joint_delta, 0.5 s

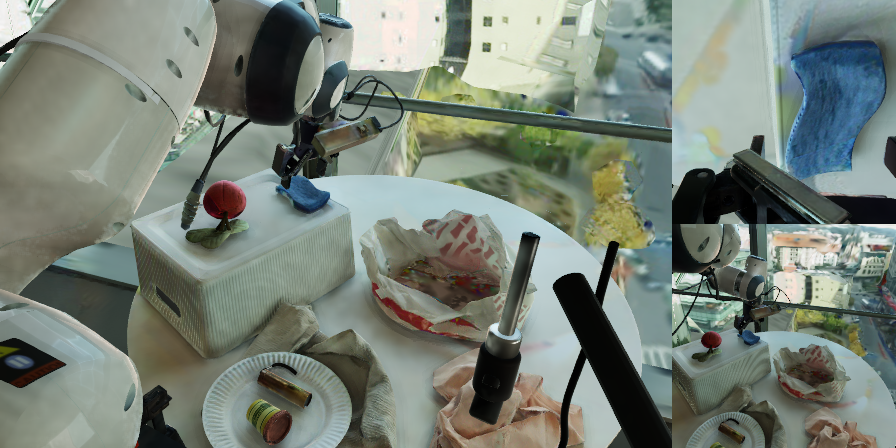R joints 8 57 13 -69 2 133 -59, 752 267 196, 7 26 -96, -95 32 2, 87. Camera -61 -297 714, 73 43 -53, 51 -86 0

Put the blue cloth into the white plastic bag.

R493492501442501560491501
